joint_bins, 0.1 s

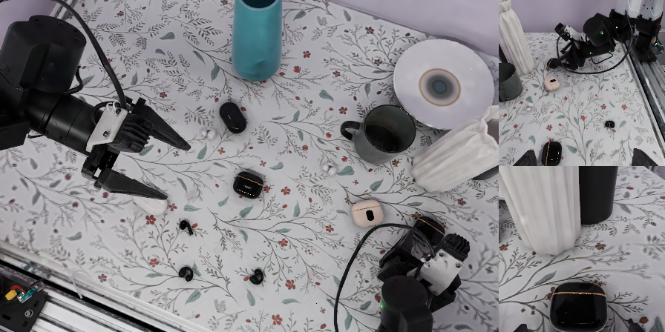R joints 37 101 27 37 43 27, 352 -275 47, 89 -19 -42, -21 -98 0, 67. L joints -22 86 69 -31 60 42, 276 130 257, -1 -93 -37, -100 1 1, 66. Camera 185 -14 757, 25 10 -96, 37 -93 0

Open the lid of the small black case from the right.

126 137 132 132 128 129 187 128 128 128 128 128 128 181
